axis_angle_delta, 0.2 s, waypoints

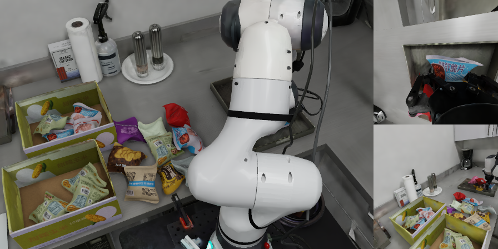R 401 -378 31, -2 -25 -97, 6 97 -25, 79. Camera -301 267 1103, 59 -25 -76, -40 -92 -1

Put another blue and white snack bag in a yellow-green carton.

position: -2.0 0.1 3.0; rotation: 0.08 0.21 0.97 0.5; gripper: 7.9
